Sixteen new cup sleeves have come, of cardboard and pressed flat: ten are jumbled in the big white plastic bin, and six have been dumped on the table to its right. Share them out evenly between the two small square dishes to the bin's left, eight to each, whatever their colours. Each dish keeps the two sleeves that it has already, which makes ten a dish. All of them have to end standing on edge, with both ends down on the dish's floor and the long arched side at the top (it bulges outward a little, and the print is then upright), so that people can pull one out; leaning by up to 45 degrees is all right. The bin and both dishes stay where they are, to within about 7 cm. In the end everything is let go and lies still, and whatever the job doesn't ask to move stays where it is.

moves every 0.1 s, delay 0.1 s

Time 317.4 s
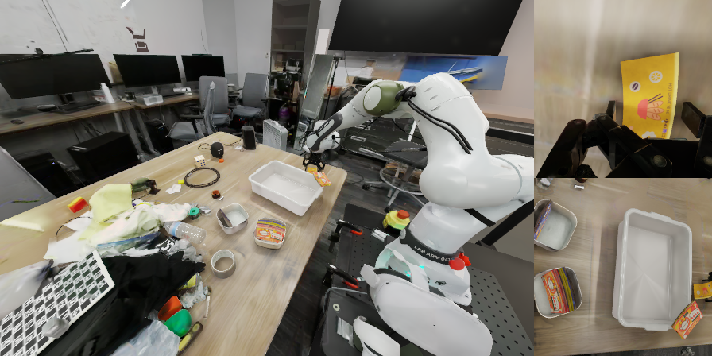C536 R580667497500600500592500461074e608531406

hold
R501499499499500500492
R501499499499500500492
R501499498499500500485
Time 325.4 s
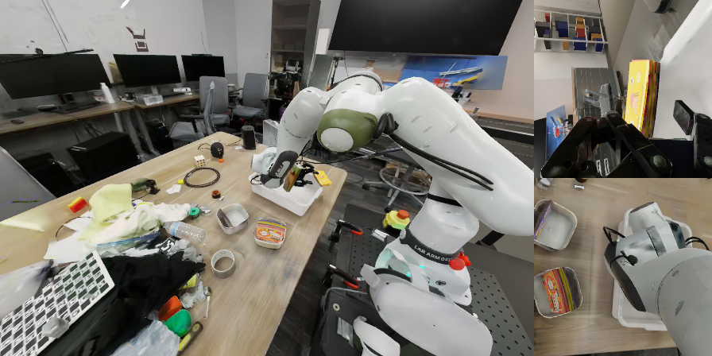C536 R568636439593533513468594493058e550529359

R497500507504499497500
R498500505502499498500
R499500503
hold
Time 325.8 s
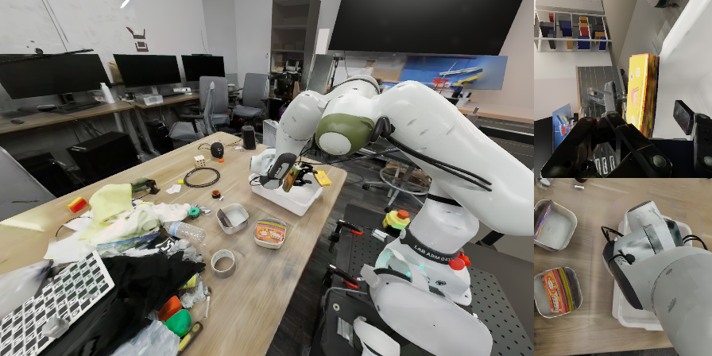C536 R568636441594531515470595495058e550531359

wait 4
R502500499
R504501499
R509503500
R514504501
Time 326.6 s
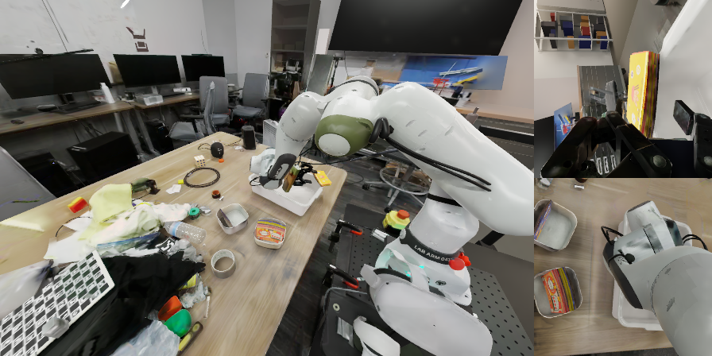C536 R568636441594530515470595495058e550531360

R518506501
R519508501
R515507501
R512506500
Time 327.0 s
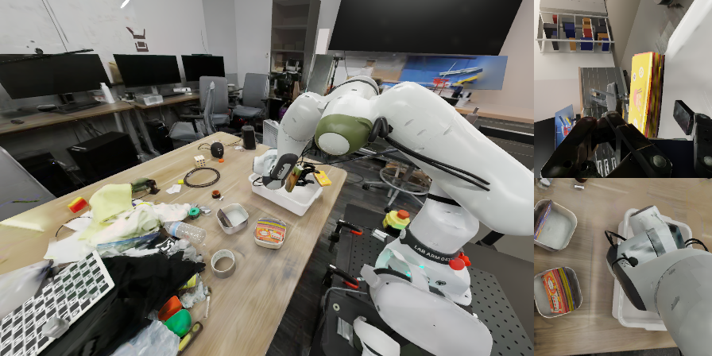C536 R572637442595529514471596495058e550532361

R509505500
R506504500
R505503500
R504502500
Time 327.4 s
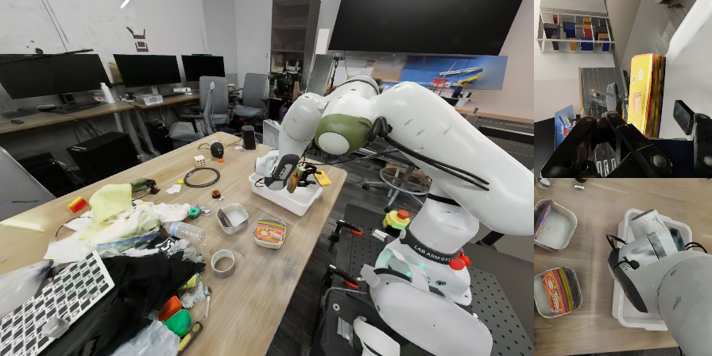C536 R574638442595529514471596495058e551531361

R504502500
R504502500
R504502500
R503500500
R502498499
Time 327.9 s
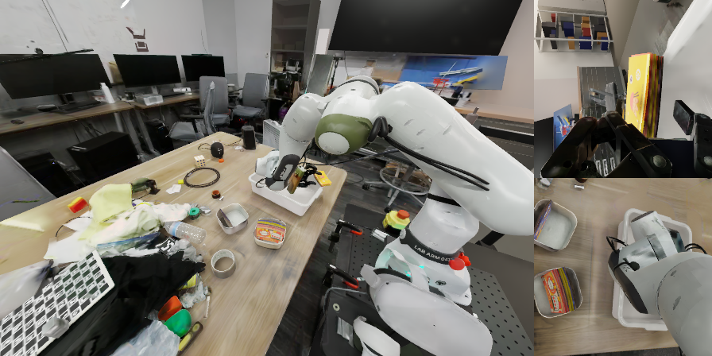C536 R575639442594530514470595494058e551531361

R500497499
R499497498501500500481
R499498499501500500481
R499499499500500500484
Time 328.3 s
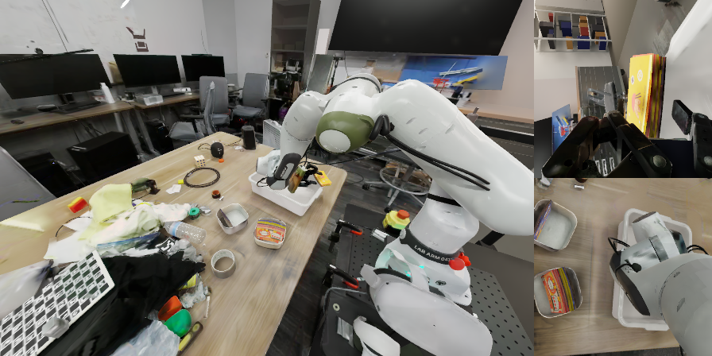C536 R575638442594531515469595495046e551530361

R500500500500500500493
hold
hold
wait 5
R500500500500500500489
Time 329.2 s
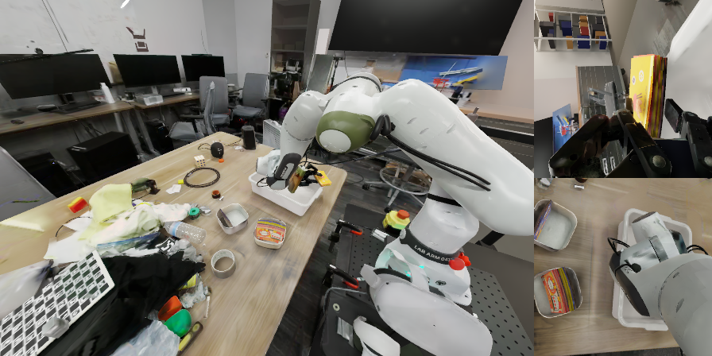C536 R575638442594531515470595495038e551530360

R500499500500500500489
R501497500500500500487
R502494500500500500495
R502492500500500500483
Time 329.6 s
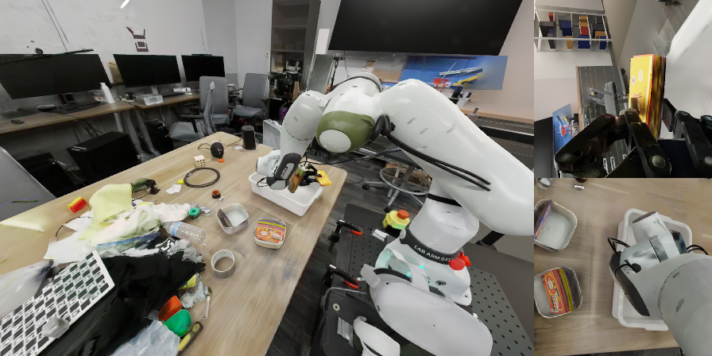C536 R575638442594531515470595495022e551529360

R503491500500500500487
R502492499499500500479
R502494499499499500481
R501496498499499500482
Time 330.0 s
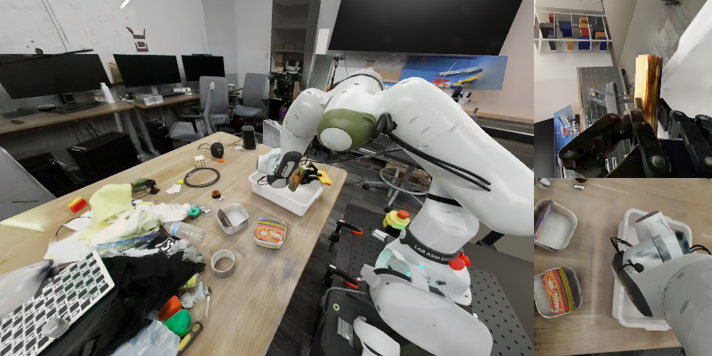C536 R576636442594531515469595496017e551528360

R500495498499499499483
R500495499499499499483
R500496499
R500496499
R500496499
R500496500
R500496500
R501496500
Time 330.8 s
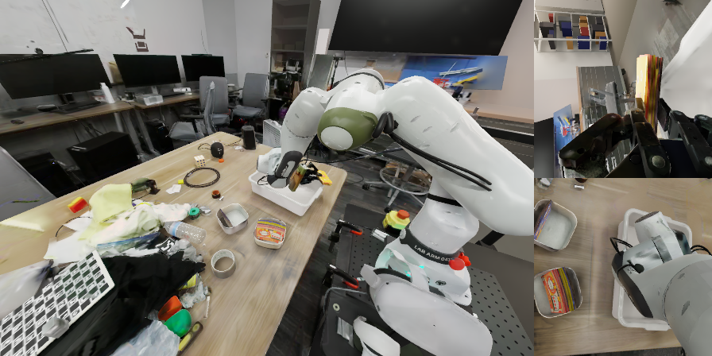C536 R575635442594531515469595496017e551528360

R501497499
R501498499
hold
hold
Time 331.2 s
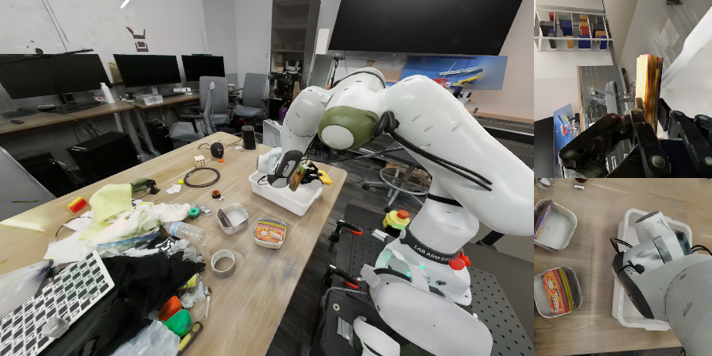C536 R576635442594531515470595495017e552527360

hold
R499496500
R498492500
R494484499500500501490
R491476497500500502490
R481472492499498509490
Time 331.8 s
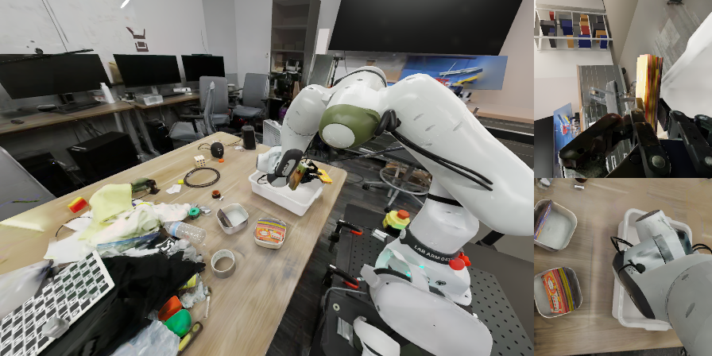C536 R574631442593532516469595495017e553523358

R473470486497497514490
R461474478495494524490
R452480473493492533490
R446486466490491539490
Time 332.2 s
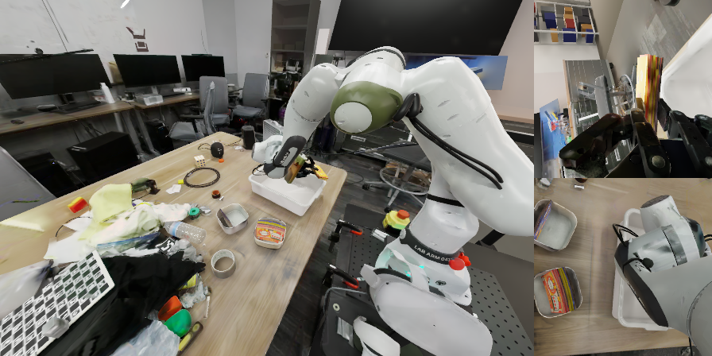C536 R561623438583551521450586488017e560509354

R444489460488491543490
R441490457486491543490
R440490456486491542490
R436492456488491537490
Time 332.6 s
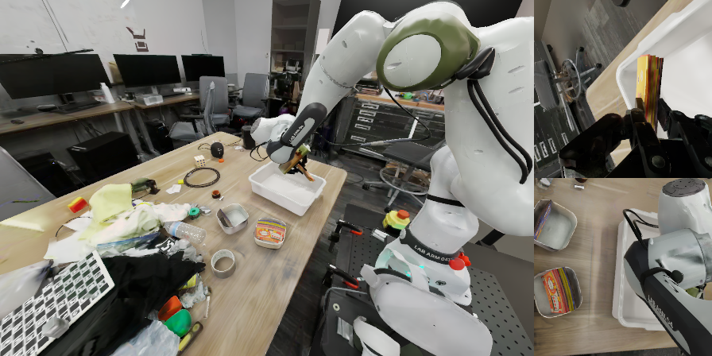C536 R545620429557579521426561473017e572494350

R432494457490490533490
R426498457494490526490
R421502457498489521490
R417504458500489518490
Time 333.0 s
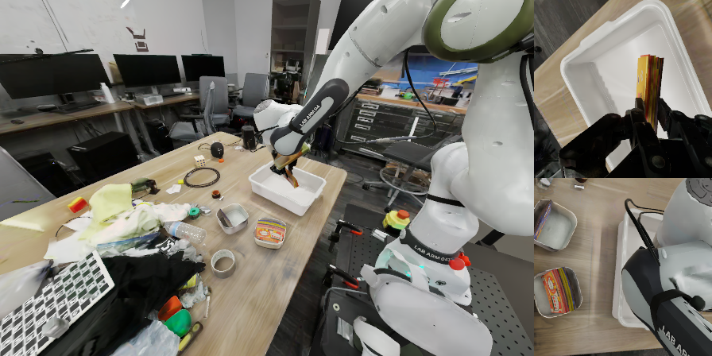C536 R520618414528594522417535456017e581487346

R414506458501489516490
R413506459502490515490
R410507462503491515490
R407508465503492515490
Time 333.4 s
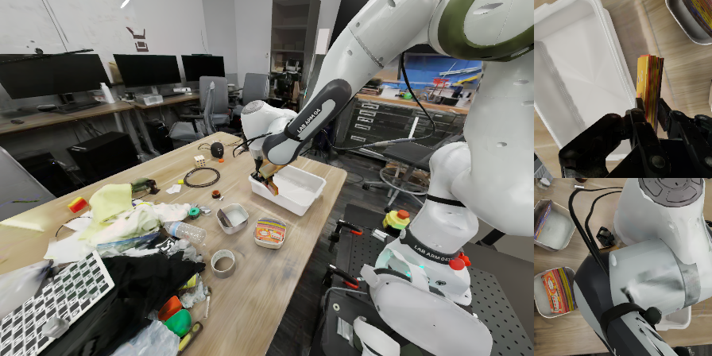C536 R500618401511596526420524445017e579487343

R405509467503492515490
R411515472502493513490
R417521476502494512490
R434528485501496510490
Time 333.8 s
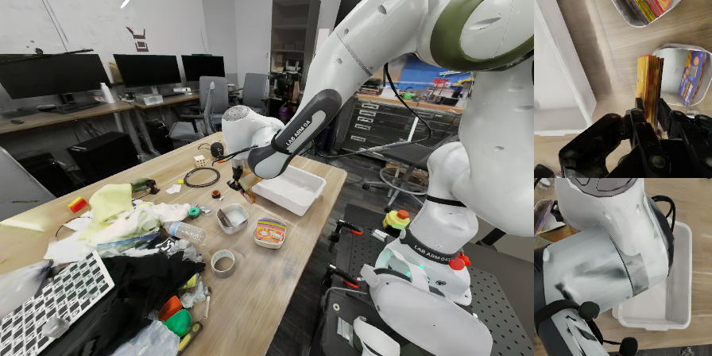C536 R476619388495596528425515435017e572492340

R447533491501498508490
R464532500500501505490
R475528504500503504490
R481519506500504503490
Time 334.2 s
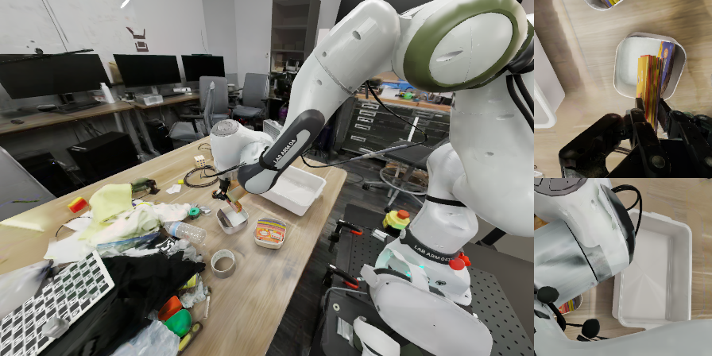C536 R467628384490595528428513432017e565498339

R485511506500504503490
R486506506500504503490
R487504506500504503490
R487505506500504503490
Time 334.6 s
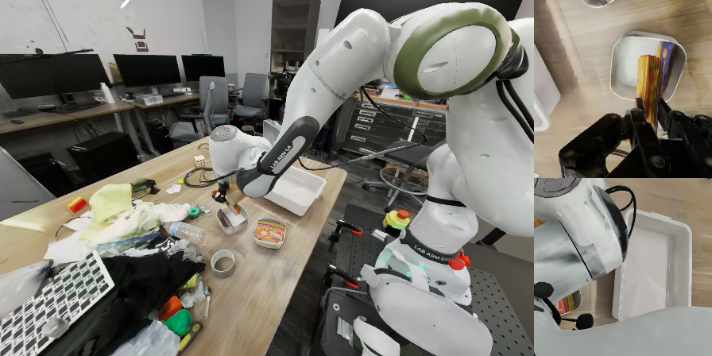C536 R466629384490595528428513432017e563500339

R488505506500504503490
R490506506500503502490
R493505505
R496503503
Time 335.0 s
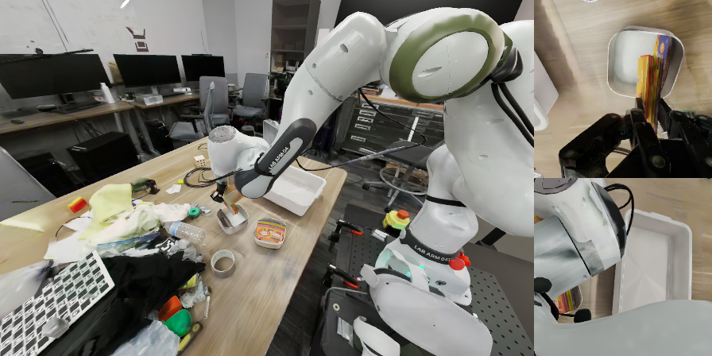C536 R463630385489595529426512434017e562501339

R498501501
hold
hold
R501499499
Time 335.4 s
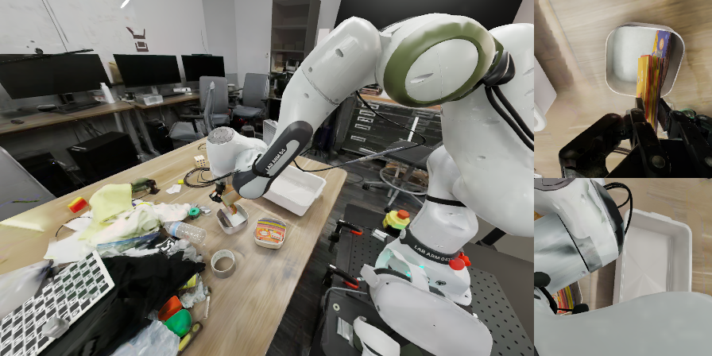C536 R462630386489595529425511435017e561502340

R502499499
R502499499
R502499499
R502499499
R502499499
R502499499
R502503499499500500490
R503507499499501500490
R504516499499503500490
R505525499500504500490
R505528500500504500490
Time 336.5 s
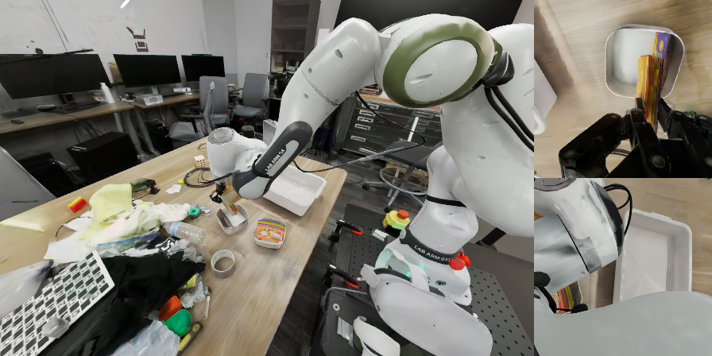C536 R463632386490595528424511436017e560503340

R504529500500504500490
R503524500501503501490
R502520499
R502513497
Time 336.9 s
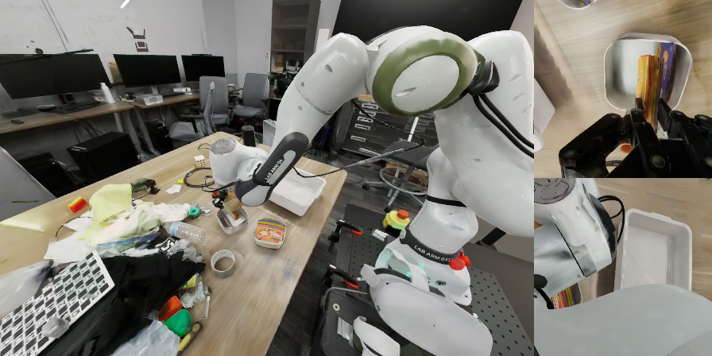C536 R465640386490595528423510438017e558506340

R504509494500501500490
R506506492
R507504491
R507504492498501499490
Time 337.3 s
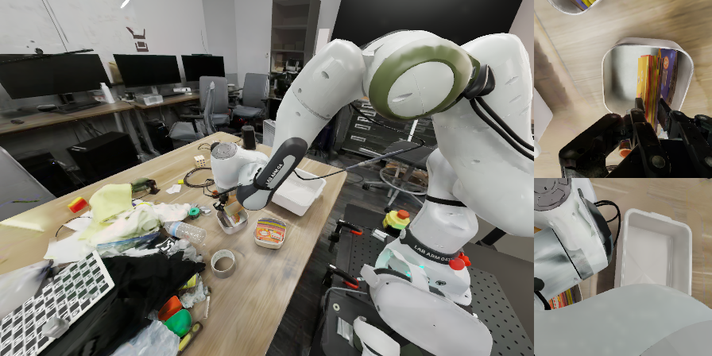C536 R466642384491596528423511438017e557507339

R506503493497502498490
R504503496494502496490
R503503498492501493490
R501503501491501492490
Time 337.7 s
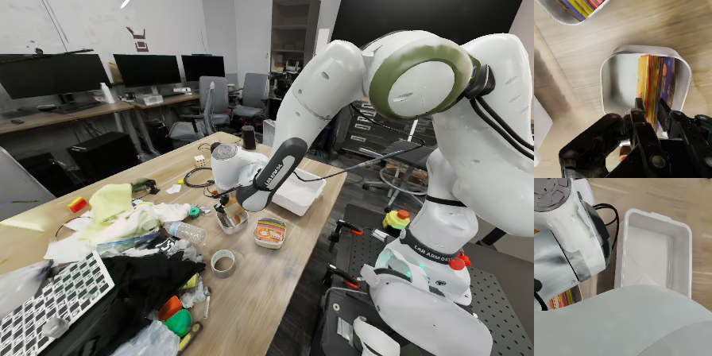C536 R467643383493597524421510439017e557507340

R498503503491500491490
R496506504491500492490
R494510504490500492490
R493514504491500493490
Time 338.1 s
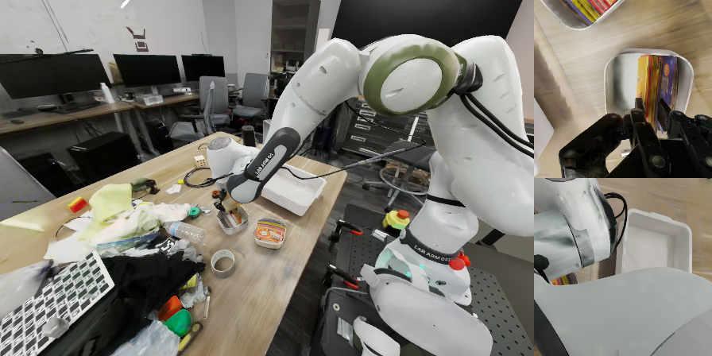C536 R467643384501599514421510439017e557509345

R493517505492500493490
R493521505495499495490
R494523504497499497490
R495520502498499498490
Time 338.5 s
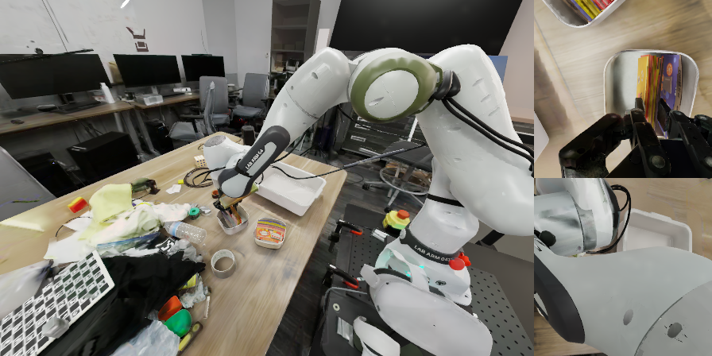C536 R467647386505599510421510439017e555513348

R496517500
R496510500
R495506500
R496503500
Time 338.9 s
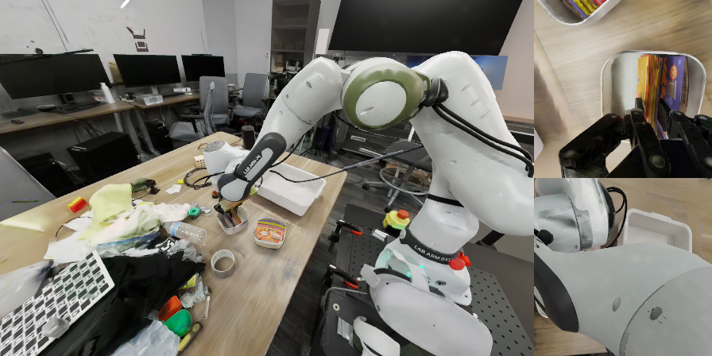C536 R467651386506599510422511439017e553516349

R496502500
R497503500
R497503500
R498503500
R499502501
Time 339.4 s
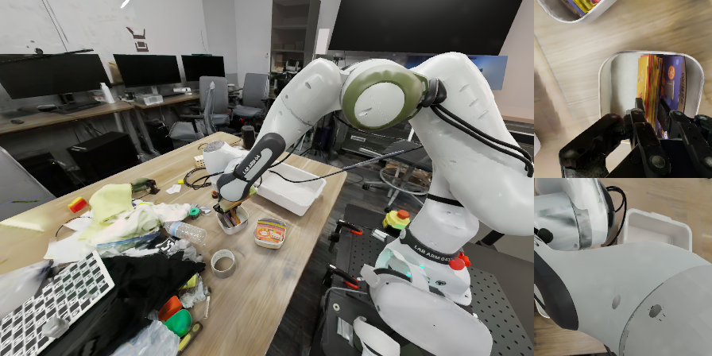C536 R466651386505599509422510438017e553516349

hold
hold
hold
hold
